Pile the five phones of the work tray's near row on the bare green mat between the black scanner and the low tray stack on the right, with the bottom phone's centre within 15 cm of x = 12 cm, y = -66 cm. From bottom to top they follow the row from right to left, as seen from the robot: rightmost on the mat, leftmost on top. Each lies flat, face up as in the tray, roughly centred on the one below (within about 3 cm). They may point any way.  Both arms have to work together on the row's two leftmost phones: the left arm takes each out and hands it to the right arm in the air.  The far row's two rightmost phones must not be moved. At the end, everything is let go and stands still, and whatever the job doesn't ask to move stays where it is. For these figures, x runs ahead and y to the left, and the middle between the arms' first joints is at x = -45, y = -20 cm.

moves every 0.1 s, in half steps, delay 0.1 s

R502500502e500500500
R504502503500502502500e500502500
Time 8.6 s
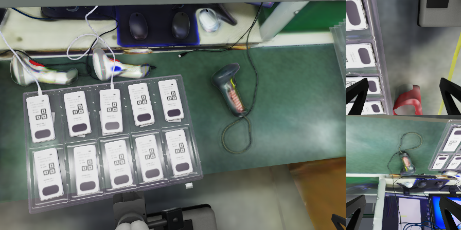C573 R605611233487583554402497481089e662607158 L500663225498600502515502401089e455576163

R507502509499504504500e500504500
R514500516499508506500e499504504
R519494523499510508500e501506506
R524492528500512512500e499508506
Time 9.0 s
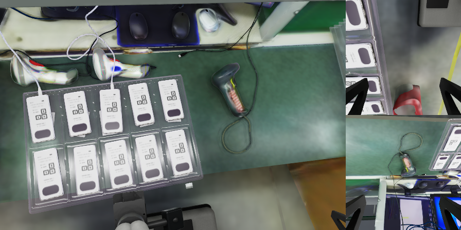C573 R606612235486584553402494483089e662607158 L500663225498600502515502401089e455576163

R527492534500516512500e499510506
R529494537500518516500e499512508
R532494541499518518500e499514510
R534494543499518520500e499516510
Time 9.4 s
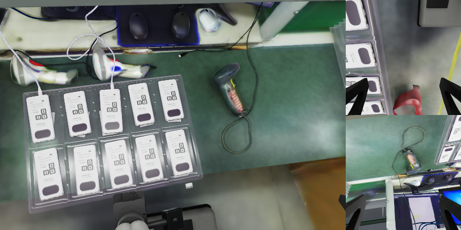C573 R611612242484583553401485494089e662609160 L500663225498600502515502401089e455576163

R536496546499520520500e498516514
R535498548499520522500e498518516
R535502552496520524500e497518520
R534504554496520526500e495520521
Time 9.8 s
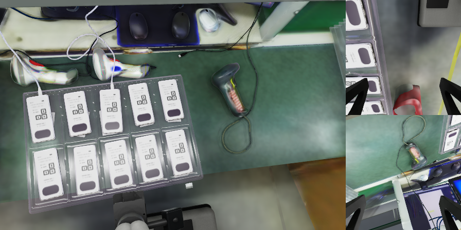C573 R617613251478582553405470507089e661613162 L500663225498600502515502401089e455576163

R530508555496518526500e494520525
R526512558496518528500e492522527
R517518559494518527500e491522531
R509520560494516527500e489522535
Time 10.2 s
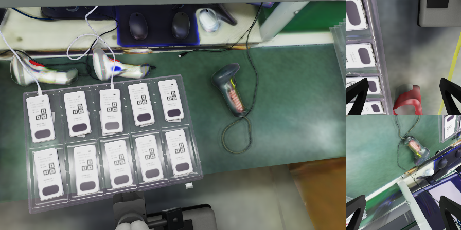C573 R623617262470580551413454521089e660617167 L500663225498600502515502401089e455576163

R499524561494514525500e486520538
R491528563492512525500e484518542
R477532561490508525500e483516546
R465532561491506523500e480514550
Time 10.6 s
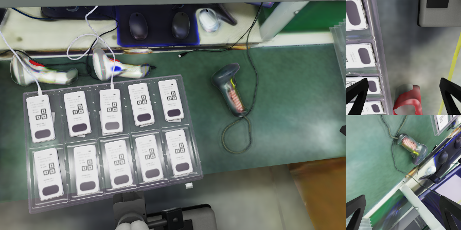C573 R621625273460578548425442532089e657621175 L500663225498600502515502401089e455576163

R449532559489504521500e476512551
R433532557489502519500e474510553
R421532553490500515500e472506554
R408532547490496513500e469500556
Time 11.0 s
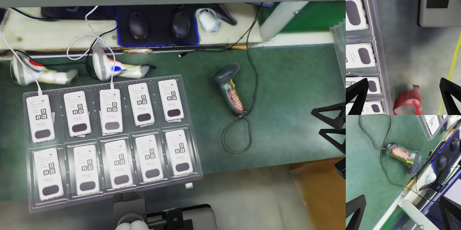C573 R610635284450577541434436540089e653623185 L500663225498600502515502401089e455576163

R397530539491492509500e467496558
R390528532491490505500e465492559
R383526525492488501500e463488559
R378524516494486497500e461484557
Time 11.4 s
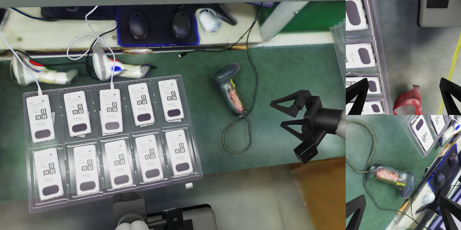C573 R589645290445578530434437542089e646622195 L500663225498600502515502401089e455576163

R376524506497484493500e460480555
R377522496497482491500e458476552
R383524487500482488500e458472550
R390524482502482484500e459468546
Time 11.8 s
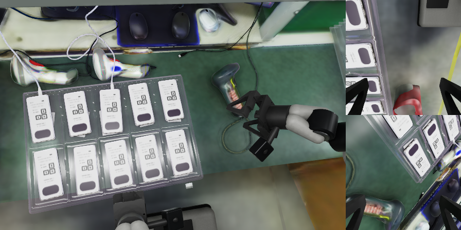C573 R564653289446582520426443537089e639618206 L500663225498600502515502401089e455576163

R397524475505480482500e457466544
R407526472507480479500e456464540
R418528470509478477500e458462536
R430528469511478477500e459462532
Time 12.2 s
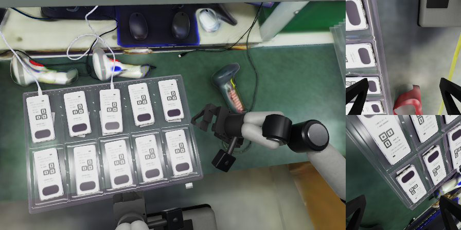C573 R545661282456589514415454524089e631612213 L500663225498600502515502401089e455576163

R444528471513480478500e461462529
R453528473516480476500e464462523
R463528474518480476500e465462521
R473526478517480478500e467462517
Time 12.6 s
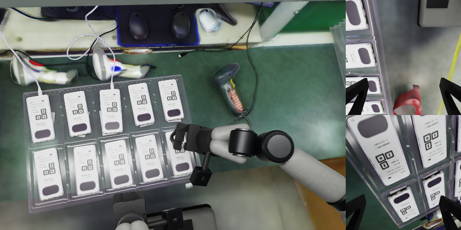C573 R535669274470594516406468508089e623605218 L500663225498600502515502401089e455576163

R484524484517482478500e469464516
R491522491517484478500e472466512
R495518493517484480500e474468510
R499514496517484482500e476472509
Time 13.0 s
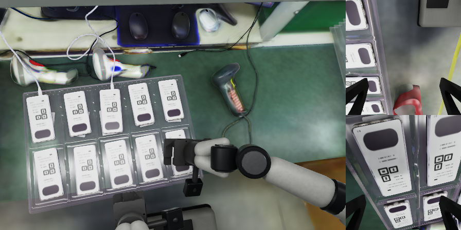C573 R532676269482596522402483493089e618599221 L500663225498600502515502401089e455576163

R502512498516486484500e481474507
R504510503514488486500e481476505
R506508503512490488500e483480504
R503504507509492491500e488484502
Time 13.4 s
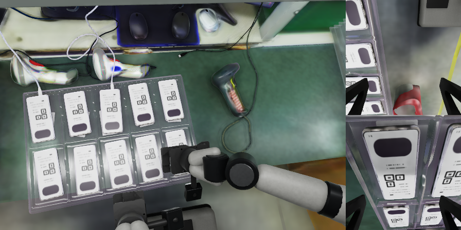C573 R534680268490595530402495483089e614595222 L500663225498600502515502401089e455576163

R501500504507494495500e491488503
R501500504505496497500e494492501
Re498496502
R497496504
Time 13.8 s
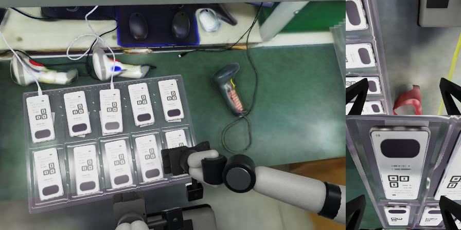C573 R535681268493594532402499479089e612593223 L500663225498600502515502401089e455576163

R498496502
R498498502
R498496502
hold
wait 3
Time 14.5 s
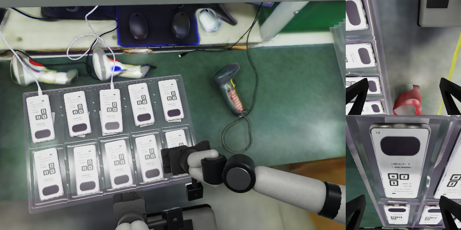C573 R534680269493594533402500479089e612593223 L500663225498600502515502401089e455576163

R500506502502500500487
R500510502502502500487
R498516498500502500493
R498518498
R502518498
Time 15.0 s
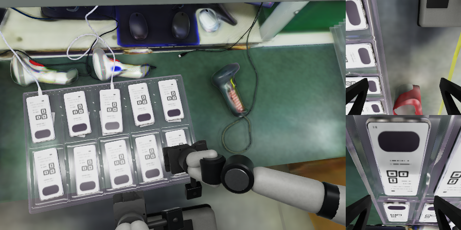C573 R534680270493593535402500479075e612593223 L500663225498600502515502401089e455576163

R503522494
R501524492
R501526490
R499526492
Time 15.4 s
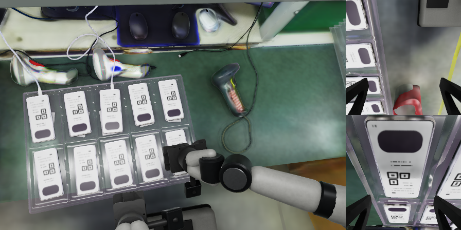C573 R534682270493593536402501479075e611594223 L500663225498600502515502401089e455576163

R501522492
R501522492
R501522492
R501526492
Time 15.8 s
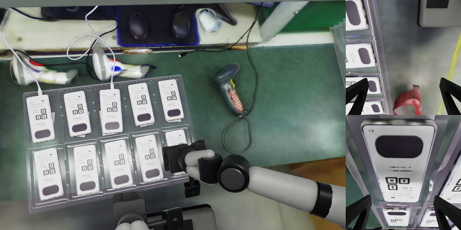C573 R534684271493593536402501479075e610595223 L500663225498600502515502401089e455576163

R501526492
R501522492
R501522492
R501522492
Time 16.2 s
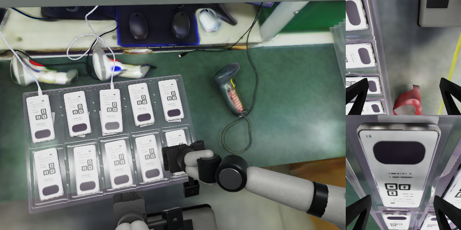C573 R534687271493593536402501479075e610597223 L500663225498600502515502401089e455576163

R501526490
R501526490
R499522490
R501516492
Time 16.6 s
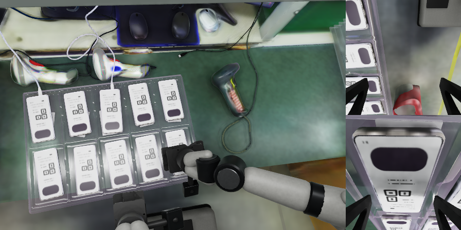C573 R534689271493593536402501480075e609598223 L500663225498600502515502401089e455576163

R501512492
R501512492
R501512492
R501512492
R501508494
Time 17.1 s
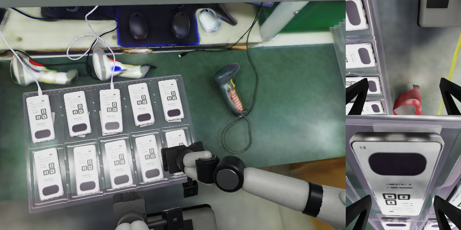C573 R534690270493593535402500480075e609598223 L500663225498600502515502401089e455576163

R500504498
hold
hold
hold
hold
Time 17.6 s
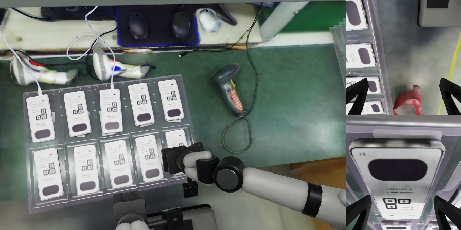C573 R534691270493594535402500480075e609599223 L500663225498600502515502401089e455576163

hold
R502504500
R504508501
R504506501500502500460
R502502500500502500460
R500500500500502500460
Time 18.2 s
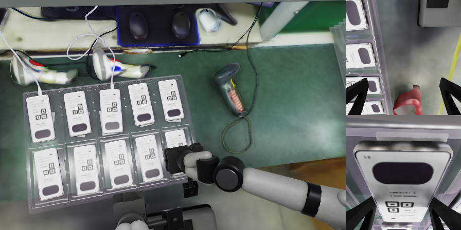C573 R534692270493594535402500480062e609600222 L500663225498600502515502401089e455576163

R500500500500500498460
R500500500500500500460
R500500500500500500460
R500478502 L489502504502510502500
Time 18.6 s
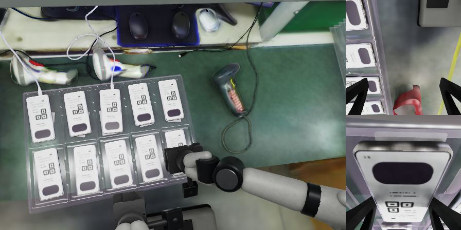C573 R534692270493594535402500480062e609599222 L500663225498600502515502401089e455576163

R499456506 L476504511502518502500
R507432507 L462508513501526504500e506466485
R516412516 L449506517503528507500e509462483
R517424519502502498490 L461498518505522507500
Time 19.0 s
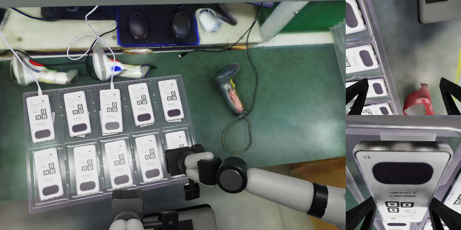C573 R535686268493594533402500480062e611596222 L497666225498600501500501400089e455573161

R531440523502504498490 L458496526507524507500
R547448521502506500490 L454504522505532505500
R565458526502506500490 L440508521503536507500
R572466531504508501490 L440508519503534509500
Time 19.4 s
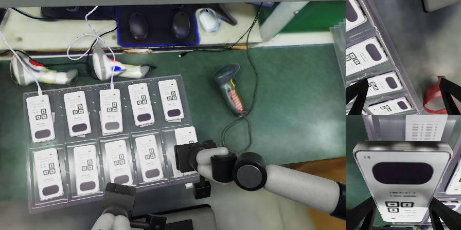C573 R542677270495594533401501483062e617589221 L489666230496600507479505402089e455570158

R571476529504508501490 L444506522505536509495
R567482524502506500490 L446508520505536507495
R567484522502506500490 L444510520503536507500
R571484523502506500490 L447512518503536507500
